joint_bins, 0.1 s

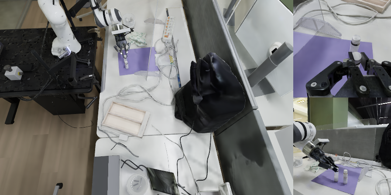R joints 31 26 -21 -145 -83 132 -14, 417 -112 81, 20 -82 -54, -97 -25 1, 22. Camera 522 -1002 1092, 3 46 -89, 100 -6 1

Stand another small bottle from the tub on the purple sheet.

128 128 128 128 128 128 128 0
